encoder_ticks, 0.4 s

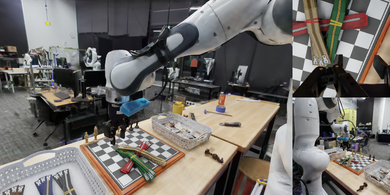R joints 12 3 12 -122 -1 125 9, 502 218 131, -2 -2 -100, -28 96 -1, 51. Camera 58 498 443, 70 -67 -24, -68 -73 6
2184,2087,2183,660,2033,3475,2145,51

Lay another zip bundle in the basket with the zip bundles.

2131,1962,2115,509,2072,3521,1915,51
